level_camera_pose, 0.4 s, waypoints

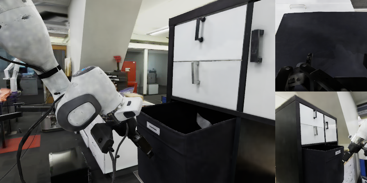R 29 292 565, 50 81 29, -46 -3 89, 88. Camera 539, 0 15 99, 100 -1 0
R507573391550581529454497589088

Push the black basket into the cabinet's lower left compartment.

R524573400552579531453497588088
